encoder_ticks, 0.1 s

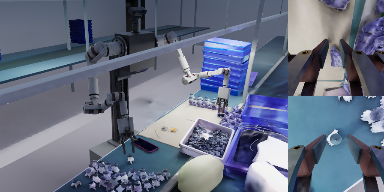R joints 123 -70 -74 -85 7 101 5, 606 -578 63, 33 -16 -93, -43 -90 1, 44. L joints -119 -85 102 -84 -22 106 -117, 645 357 34, 4 -20 -98, 98 20 0, 23. Torso joints 614. Base. Camera 1627 -1484 892, -66 67 -34, 71 71 0
3444,1257,1204,1079,2125,3194,2103,44,694,1082,3212,1098,1793,3253,712,23,614,0,0,2048

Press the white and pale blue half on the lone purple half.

3443,1257,1204,1080,2125,3192,2103,43,697,1081,3214,1101,1795,3247,712,22,614,0,0,2048
